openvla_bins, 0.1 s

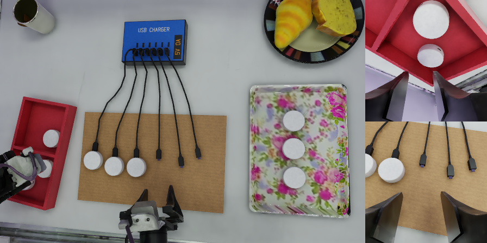R -59 165 653, -7 -87 49, 97 -17 -16, 59. L -434 143 710, 15 -7 99, 51 86 -1, 36. Camera 705, -19 -11 -98

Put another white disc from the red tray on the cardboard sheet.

128 128 128 128 128 128 170 128 128 128 129 128 128 105
